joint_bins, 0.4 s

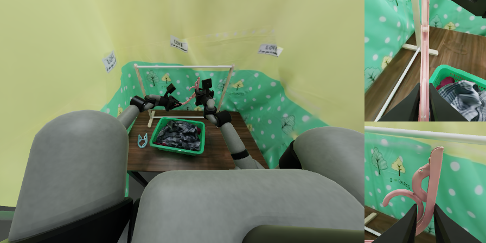R joints 4 13 -19 -129 2 25 1, 610 -39 372, 94 34 4, 34 -94 9, 20. L joints -19 40 -17 -107 23 22 -54, 587 69 290, 30 -86 -41, -95 -32 -3, 11. Torso joints 697. Base. Camera 63 58 677, 69 -1 -72, -1 -100 0

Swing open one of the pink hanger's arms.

128 128 128 128 128 128 128 29 129 122 124 136 122 125 129 23 128 128 128 128
